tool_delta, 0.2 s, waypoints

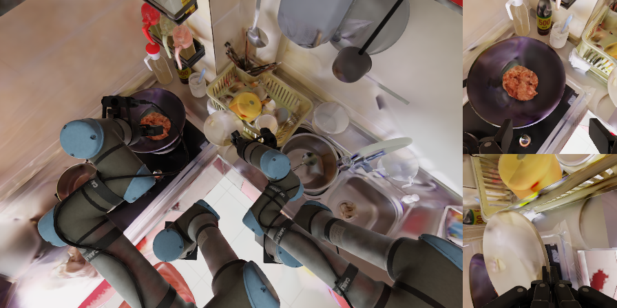R 10 830 301, -35 78 51, 45 62 -64, 4. L -284 669 291, 2 88 47, 100 -1 -2, 88. Camera 1095, 0 96 29, 100 0 0

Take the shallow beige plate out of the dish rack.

R495519558500500500496
